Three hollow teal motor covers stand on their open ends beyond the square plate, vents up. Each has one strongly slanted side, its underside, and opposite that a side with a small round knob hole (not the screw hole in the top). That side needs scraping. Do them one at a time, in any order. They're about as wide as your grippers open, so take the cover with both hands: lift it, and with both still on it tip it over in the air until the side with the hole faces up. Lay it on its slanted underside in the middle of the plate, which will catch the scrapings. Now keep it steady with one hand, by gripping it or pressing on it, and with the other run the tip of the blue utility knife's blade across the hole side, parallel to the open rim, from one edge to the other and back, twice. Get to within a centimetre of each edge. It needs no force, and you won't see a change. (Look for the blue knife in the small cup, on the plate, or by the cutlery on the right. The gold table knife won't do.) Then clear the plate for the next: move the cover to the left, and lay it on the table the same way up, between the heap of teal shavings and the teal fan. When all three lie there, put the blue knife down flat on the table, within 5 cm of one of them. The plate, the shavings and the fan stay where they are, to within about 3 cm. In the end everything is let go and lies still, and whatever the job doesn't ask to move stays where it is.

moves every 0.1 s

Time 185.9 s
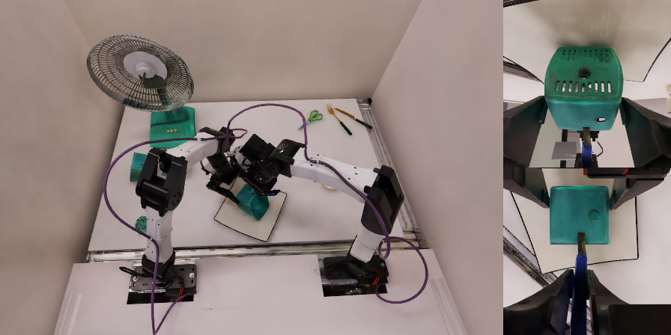C557 R504705360467592522555500583013 L491723367536590476556500583077

R513502510499505498490
R513502509499504497490
R513502509499504497490
R512502507499504497490
R512502506499504497490
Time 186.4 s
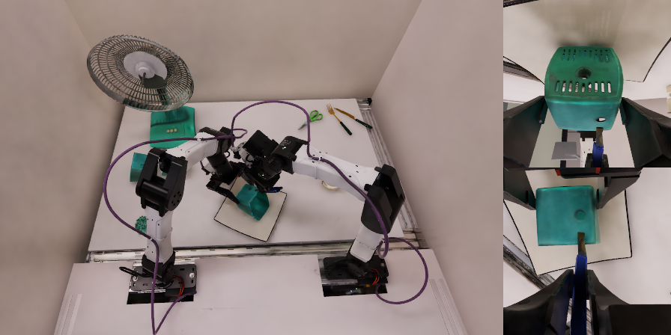C557 R506705363468592523558500581013 L491723367536590476556500583077

R512502506498503497490
R510502505498503497490
R509502504499502498490
R507502502
R506502501
R506502501
R506502501
R506502501
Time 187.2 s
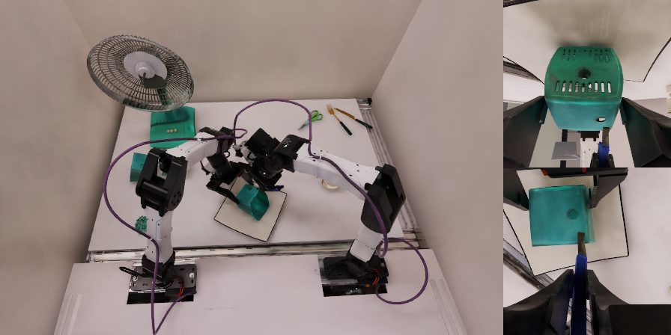C557 R507705364469592523560500580013 L491723367536590476556500583077

R505502501
R505502500
R504501499
R504502499
R504501499
R504502499
R503501499
R503502499
R503501499
R503501499
R503501499
R502501499
R502501499
R502501499
hold
R496500495500498500490
R490500491500496500490
R485500484500494500490
R481500479501492500490
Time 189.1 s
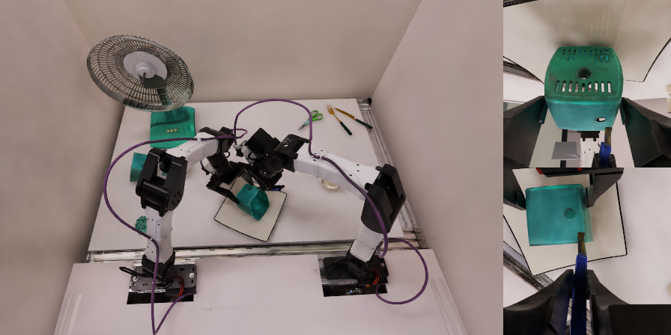C557 R508705364470592525560498580013 L491723367536590476556500583077

R477500472500489501490
R474500467498488502490
R475501464496487503490
R475500465496488503490
R477500470495490504490
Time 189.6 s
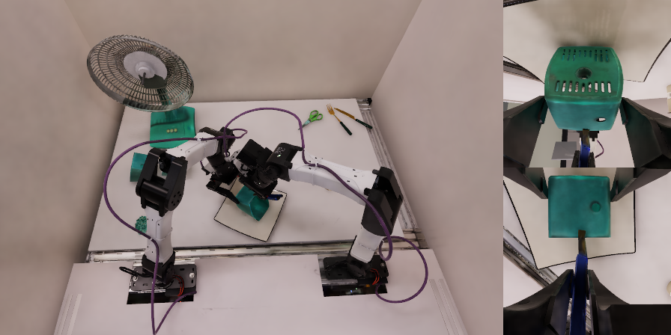C557 R505705356473593524552494585013 L491723367536590475556500583077

R479500475496491505490
R481499482496493506490
R481499486497495506490
R482499488497495506490
R483499488497495506490
R486499494497497506490
